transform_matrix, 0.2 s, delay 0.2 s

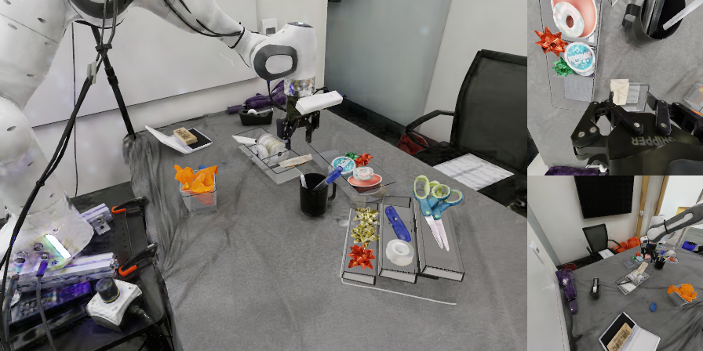R 695 -3 136, -1 -1 -100, -100 -5 1, 70. Camera 246 -732 618, 33 75 -57, 89 -44 -7
matrix: 0.051 -0.999 -0.014 0.695 -0.999 -0.051 -0.006 -0.003 0.005 0.015 -1.000 0.136; gripper: 0.070

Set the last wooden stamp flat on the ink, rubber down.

matrix: 0.105 -0.994 0.001 0.711 -0.994 -0.105 0.004 -0.007 -0.004 -0.001 -1.000 0.096
